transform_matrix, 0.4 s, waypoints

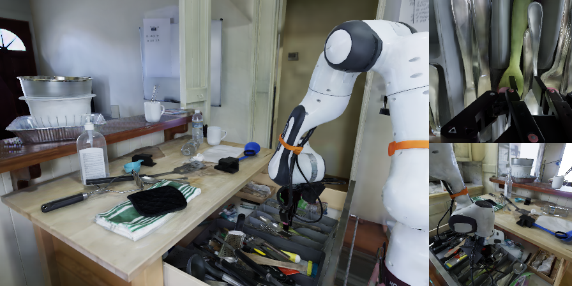R 381 -213 -142, 0 0 -100, -7 100 0, 27. Camera 26 629 430, 63 -73 -28, -75 -66 1
matrix: -0.997 -0.073 -0.002 0.381 -0.073 0.997 0.000 -0.213 0.002 0.000 -1.000 -0.142; gripper: 0.027

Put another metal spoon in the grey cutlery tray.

matrix: -0.990 -0.141 0.002 0.401 -0.141 0.990 -0.002 -0.191 -0.002 -0.002 -1.000 -0.050; gripper: 0.028
